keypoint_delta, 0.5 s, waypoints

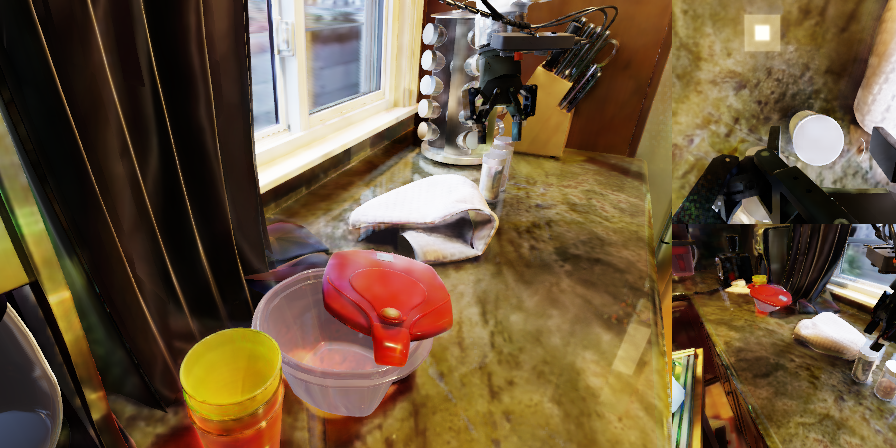R 311 244 786, 6 95 -29, -98 0 -20, 68. Camera 371, -1 47 88, 100 1 0

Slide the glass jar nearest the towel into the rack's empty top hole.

R499531504504500501495500499
